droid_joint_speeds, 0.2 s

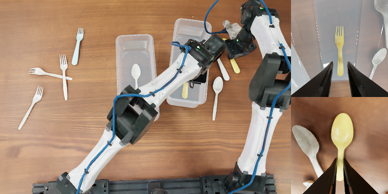R joints -8 145 121 -68 0 -24, 471 -319 14, -3 1 -100, 27 -96 -2, 13. L joints -49 147 135 -67 -6 -36, 375 -133 51, 19 -6 -98, -18 -98 2, 34. Camera 39 55 899, 30 -4 -95, -4 -100 3

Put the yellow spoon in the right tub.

[0.00, -0.11, 0.38, -0.45, -0.02, 0.00, 1.00, -0.02, 0.04, 0.34, -0.31, 0.00, -0.02, 0.63]
